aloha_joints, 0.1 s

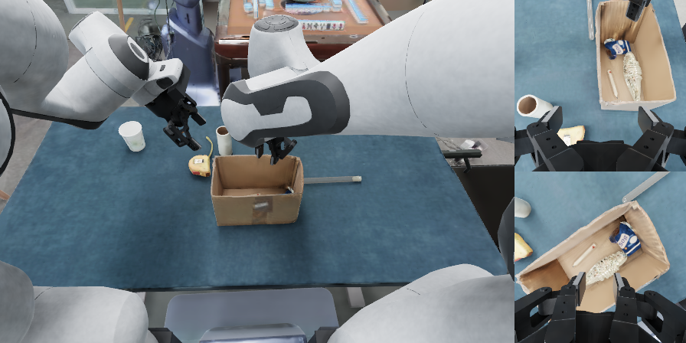R joints 23 -15 3 -145 -1 133 16, 403 -55 235, 7 0 -100, -55 -83 -4, 32. L joints 0 -6 -4 -137 -41 125 69, 468 115 237, -1 -54 -84, -100 2 0, 84. Camera -85 -18 779, 62 -2 -78, -1 -100 2
[0.001, -0.110, -0.069, -2.396, -0.720, 2.175, 1.197, 0.99, 0.409, -0.270, 0.053, -2.527, -0.019, 2.318, 0.275, 0.37]

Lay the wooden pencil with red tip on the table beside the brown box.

[0.001, -0.110, -0.069, -2.396, -0.720, 2.175, 1.197, 1.00, 0.418, -0.277, 0.057, -2.525, -0.015, 2.310, 0.261, 0.37]
